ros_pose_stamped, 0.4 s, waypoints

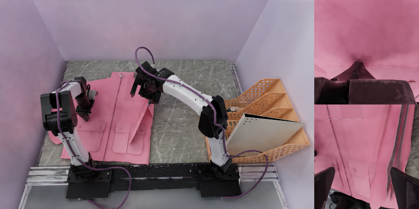R 334 61 171, 38 29 -88, -18 -91 -38, 87. L 294 366 23, -2 2 -100, -14 -99 -2, 0. Camera -183 16 968, 51 -3 -86, -2 -100 2
right_pose: {position: {x: 0.3343, y: 0.0607, z: 0.1706}, orientation: {x: -0.960, y: 0.127, z: -0.177, w: 0.175}}
right_gripper: {position: 0.0872}
left_pose: {position: {x: 0.2944, y: 0.3662, z: 0.0230}, orientation: {x: -0.997, y: 0.071, z: 0.013, w: 0.010}}
left_gripper: {position: 0.0000}

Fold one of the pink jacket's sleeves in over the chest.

right_pose: {position: {x: 0.3324, y: 0.0946, z: 0.1729}, orientation: {x: -0.956, y: 0.109, z: -0.173, w: 0.211}}
right_gripper: {position: 0.0870}
left_pose: {position: {x: 0.2957, y: 0.3610, z: 0.0182}, orientation: {x: -0.998, y: 0.068, z: 0.015, w: -0.001}}
